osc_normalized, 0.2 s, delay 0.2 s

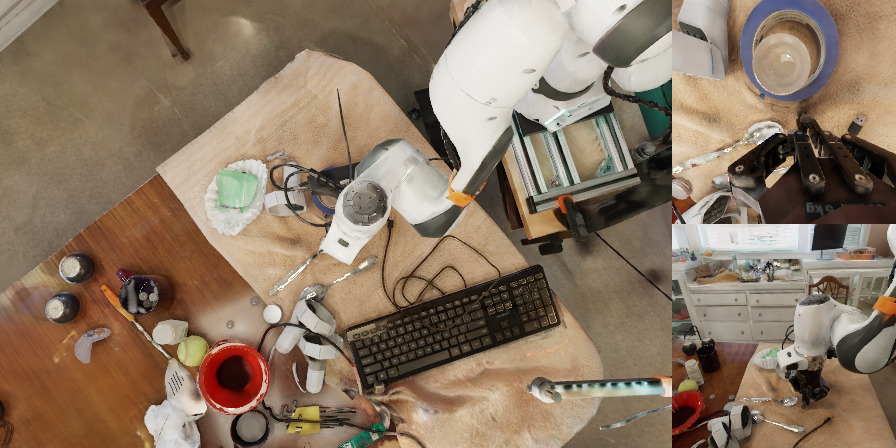R 481 186 43, 1 0 -100, -100 3 -1, 13. Camera 555 292 1152, -3 -11 -99, -97 26 0

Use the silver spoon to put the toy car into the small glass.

[0.040, 0.014, 0.003, -0.104, -0.084, -0.187, 1.00]
